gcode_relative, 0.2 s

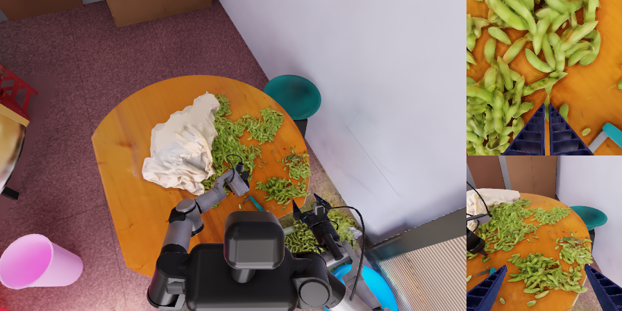R 346 -313 224, 93 27 -25, 28 -96 1, 103. L 482 -15 14, 33 -7 -94, -22 -98 0, 7. Camera -81 44 1408, 48 -3 -88, -1 -100 2

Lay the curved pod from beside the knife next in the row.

T2 G91 G1 X0.0 Y0.6 Z12.3 A0.0 B0.0 C0.0 S5.0
